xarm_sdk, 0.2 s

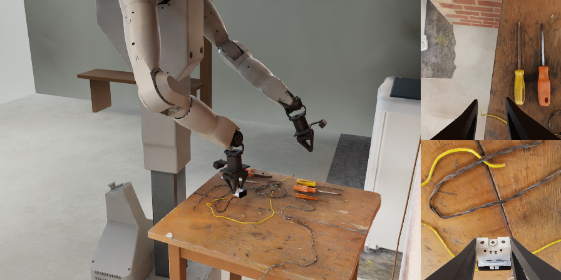R 348 -133 70, 11 -5 -99, 48 88 1, 37. L 587 203 150, 43 0 -90, -1 -100 0, 31. Base. Camera 777 -1748 886, -30 89 -34, 95 32 0
right.set_servo_cartesian([348.1, -133.1, 70.3, 179.3, 6.7, 151.0])
right.set_gripper_position(350)
left.set_servo_cartesian([587.0, 203.5, 150.2, -179.7, -25.3, -0.5])
left.set_gripper_position(297)
base.move(0.0, 0.0, 0.0)

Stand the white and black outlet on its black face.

right.set_servo_cartesian([353.4, -139.4, 71.2, 175.0, 5.7, 146.4])
right.set_gripper_position(0)
left.set_servo_cartesian([587.1, 203.7, 150.2, -179.6, -25.2, -0.6])
left.set_gripper_position(307)
